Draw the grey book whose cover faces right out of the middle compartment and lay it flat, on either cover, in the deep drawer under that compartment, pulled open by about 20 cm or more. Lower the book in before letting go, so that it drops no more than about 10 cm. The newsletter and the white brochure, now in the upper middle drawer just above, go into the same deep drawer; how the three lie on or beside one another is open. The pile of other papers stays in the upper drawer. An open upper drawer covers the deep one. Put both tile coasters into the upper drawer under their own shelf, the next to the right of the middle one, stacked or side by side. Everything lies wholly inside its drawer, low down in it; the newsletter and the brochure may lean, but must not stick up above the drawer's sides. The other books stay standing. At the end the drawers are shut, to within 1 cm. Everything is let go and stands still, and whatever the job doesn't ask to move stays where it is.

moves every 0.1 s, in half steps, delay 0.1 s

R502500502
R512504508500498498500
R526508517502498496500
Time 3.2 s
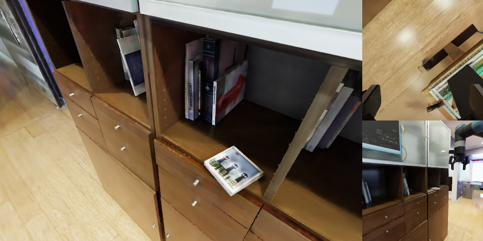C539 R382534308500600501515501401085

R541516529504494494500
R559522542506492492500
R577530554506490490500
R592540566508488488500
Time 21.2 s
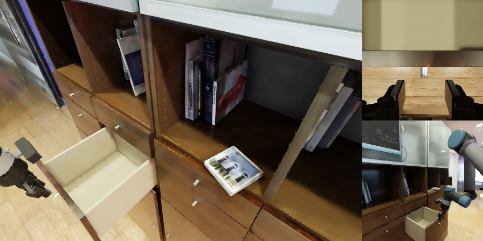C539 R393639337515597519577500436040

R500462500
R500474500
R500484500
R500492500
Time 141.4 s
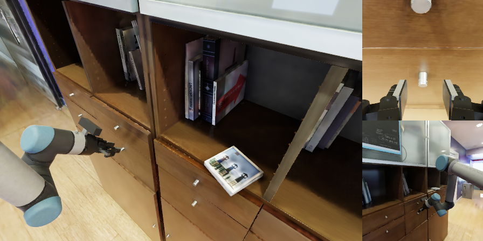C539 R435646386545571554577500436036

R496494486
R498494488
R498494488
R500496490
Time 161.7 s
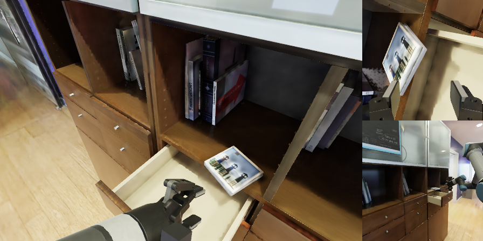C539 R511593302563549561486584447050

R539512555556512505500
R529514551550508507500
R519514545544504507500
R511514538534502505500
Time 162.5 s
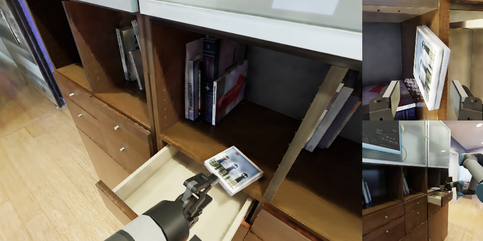C539 R517594310566530569480596478050

R500506508
R500506506
R500506506
R500504504
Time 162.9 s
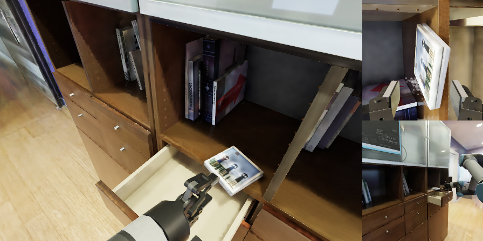C539 R517595311565529570480596479050

hold
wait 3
R506506506502500498500
R512514512504500496500
R518522518506502492500
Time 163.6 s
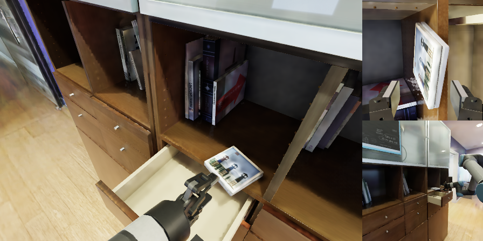C539 R517595312565529571480596479050

R521526523508502492500
R523530525510502490500
R525530527510500490500
R519524521508500492500
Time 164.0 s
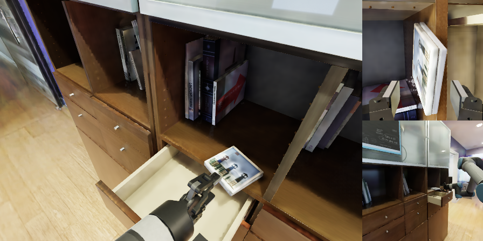C539 R520599315566524571483597483050

R521520523506500494500
R523516527504500496500
R527514529
R529514533
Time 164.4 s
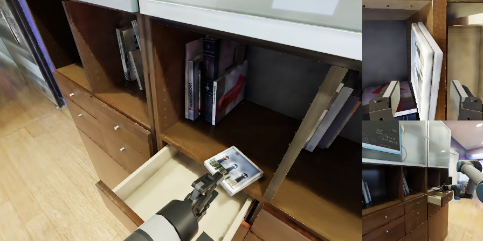C539 R523601318566521572486598485050

R529514531502500498500
R527512529
R523510525
R518506518500500498488
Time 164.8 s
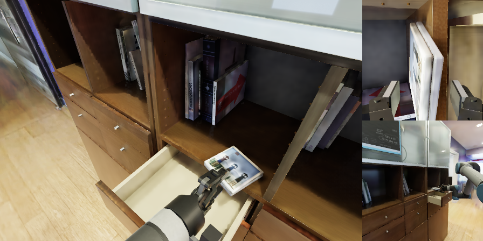C539 R526603321566520572487598486050

R512504510500500500488
R508502506500500500488
R504502502
R502502500500500500495
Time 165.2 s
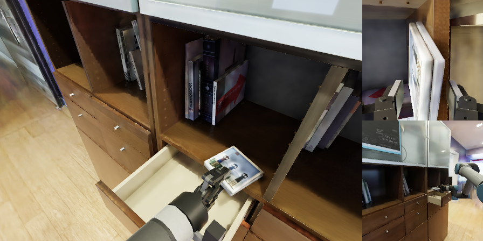C539 R527603323566519572487598486038

hold
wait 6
R500496500500502500490
R500494500500502500490
R500492500500500500483
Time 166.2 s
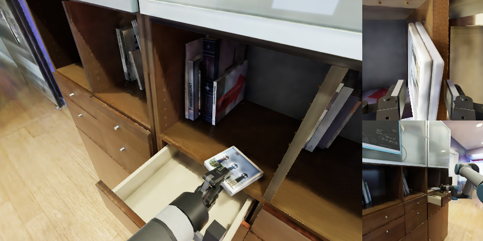C539 R528603323567519572487598486038

R500488500500500500483
R498486500500500500469
R498482500500500500472
R500484500500500500476
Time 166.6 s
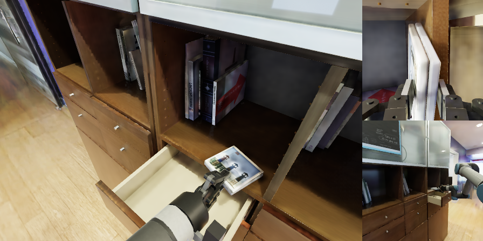C539 R528603323567519572487598486022

R500488500500500500478
R496482496500500500479
R492474494500500500479
R488464490
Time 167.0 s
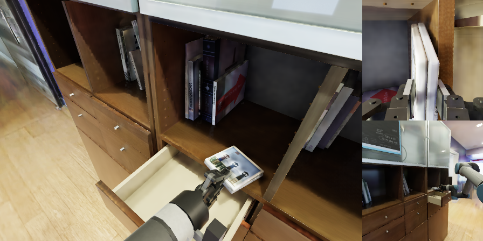C539 R527601323567519572487598486020

R486456486
R486456486
R485458480
R481460477
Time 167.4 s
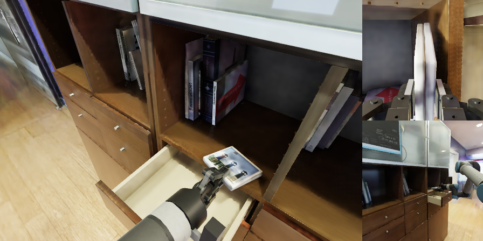C539 R526597321567520572486598486019

R479460473
R475460471
R475462471
R481468477
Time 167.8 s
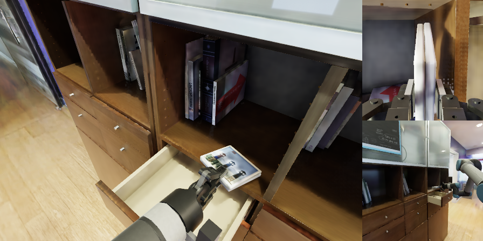C539 R523594319567520572486598486018

R486476484
R492482490
R496486492
R498488496
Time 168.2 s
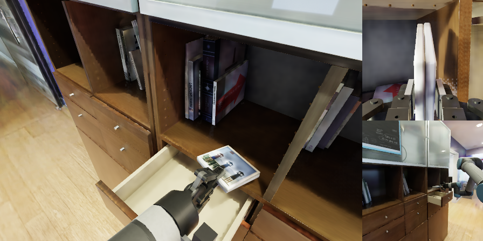C539 R522592317567520572486598486018

R500492498
R502496500
hold
hold
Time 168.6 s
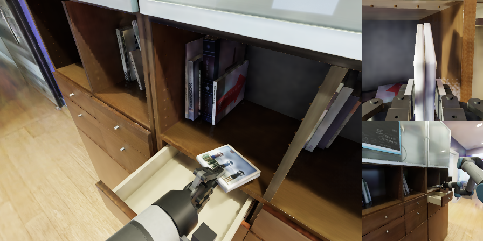C539 R521590316567519572487598486018

hold
hold
hold
hold
R500504502
R500504502
R498504502
R498504502
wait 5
R488498498496486502490
R474498495492470504490
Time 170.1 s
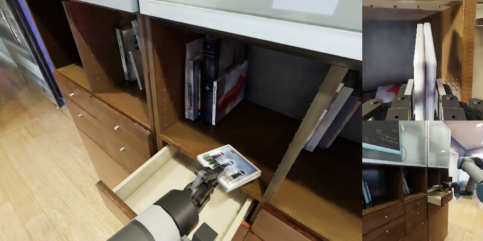C539 R522591317566520572487598486018

R464496491486456506490
R456492489484448506490
R452488485482444506490
R450486485484442506490
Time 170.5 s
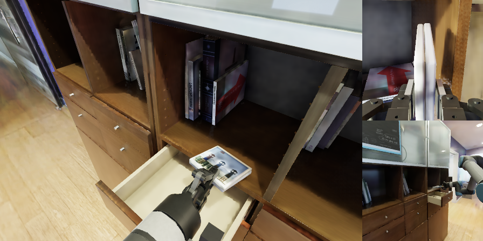C539 R517592316551526582487596477018

R450486485484440506490
R448488487484440506490
R450490489486438506490
R448492489488438506490
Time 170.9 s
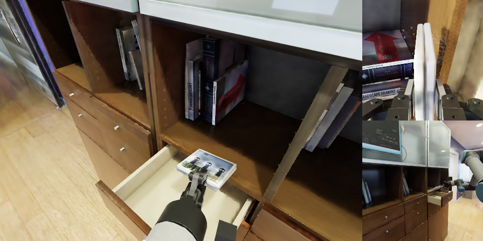C539 R512592315529534589491594467018

R448496493488434508490
R448496493490432508490
R448498497490430508490
R448500499492426508490
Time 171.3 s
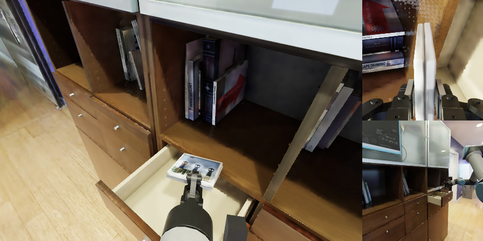C539 R507594314509539591496592461018

R448500501494424506490
R448502505496424506490
R450508507498424508490
R454512509498426508490
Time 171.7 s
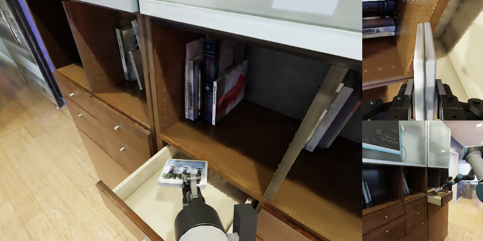C539 R502595315482543589505590457018

R458516511500428508490
R464520511500432508490
R468524511500436508490
R470526511500440508490
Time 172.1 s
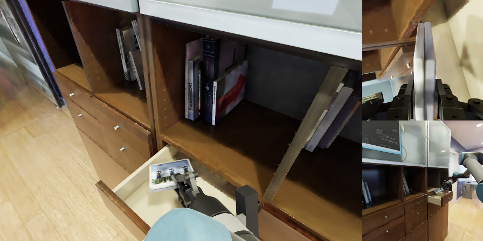C539 R497598316455542579514590460018

R474528509500444508490
R476530509500450506490
R478534509500456506490
R480538507500462504490
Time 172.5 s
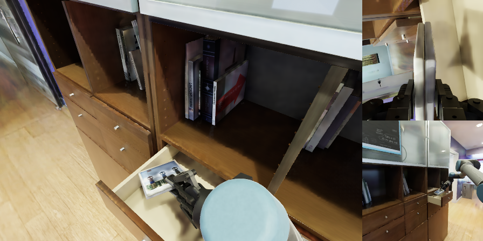C539 R494601317437541566520591463018

R482540508500466504490
R482542508500470504490
R486536506500476504490
R488538506500482502490
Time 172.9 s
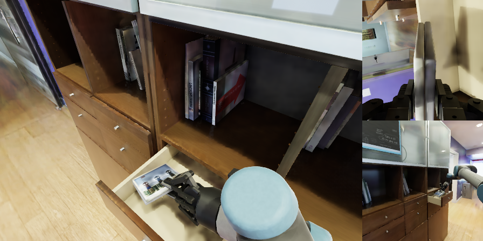C539 R492607318428540557523591466018

R492538506500488502490
R492542504500494500490
R494544504
R494546504
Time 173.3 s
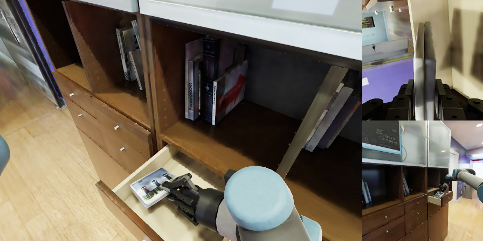C539 R491611319425539554524591467018

R494548504
R494548504
R494548504
R494548504
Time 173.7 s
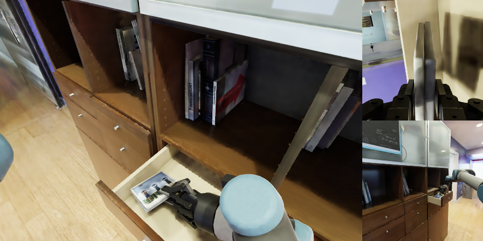C539 R491617319425540553525591467018

R496542504
R496538504
R498536502
R496526502500498500514
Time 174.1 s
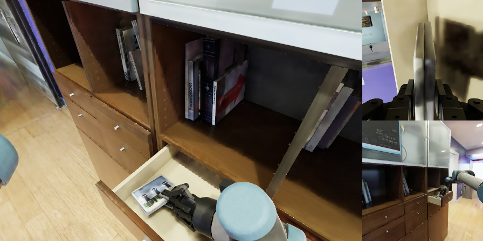C539 R490622319425540553525591467018

R496516504500498498512
R494510504498496492524
R494506504498496488524
R494504502498496484532
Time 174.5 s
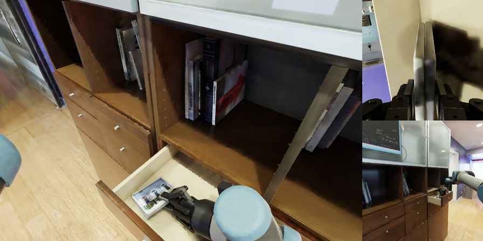C539 R489625320425541552526591467031

R496502502496496482521
R504504496497496480519
R510506490497496480514
R518506484496498482508
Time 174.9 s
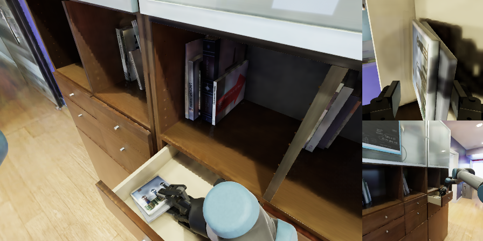C539 R489626320428547551533588466052

R525506479496498486500
R523502481498498490500
R527498479498500492500
R527496479498500494500
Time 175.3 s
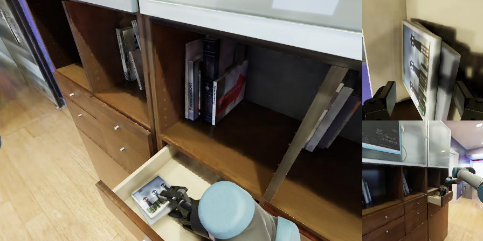C539 R491627318430551549539586466056

R529498479498500494500
R525498481
R518486484498500496480
R512476488498500498480
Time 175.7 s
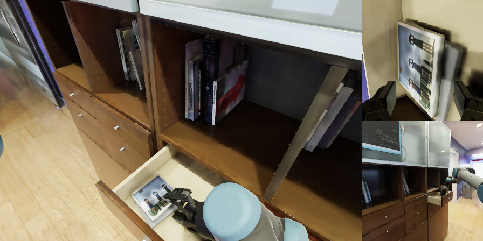C539 R494627316431553549541584465056

R506464492500500500480
R504456492
R504448494500502500489
R506456494
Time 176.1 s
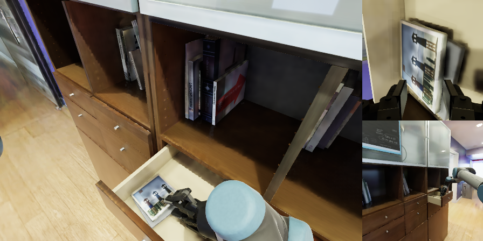C539 R494624316430553548540585465036

R506464494
R504476496
R504484496
R504488496
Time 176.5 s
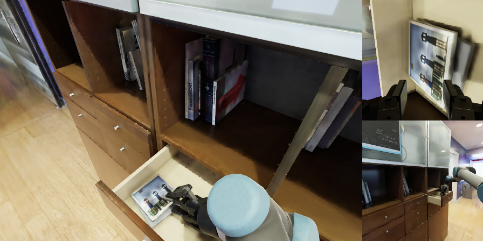C539 R495621316431553549540584465036

R504490496
R502492496
R502492496
R502496498
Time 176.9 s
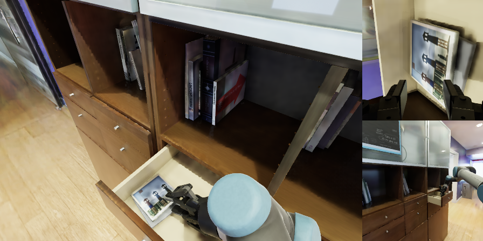C539 R495620315431553549540584465036

hold
hold
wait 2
R498492500500502488500
R496484498499506476500
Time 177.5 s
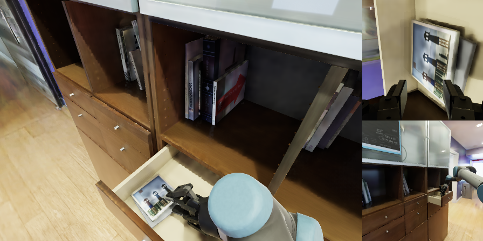C539 R495619315431554549541584465036

R494476496499510466500
R494470494499514460500
R492466494499516456500
R492462494497516454500
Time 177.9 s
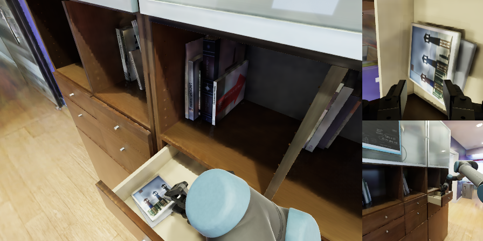C539 R495616315442563552551578462036

R490462494497516452500
R490460494497516452500
R492462494497516454500
R492462492499516454500
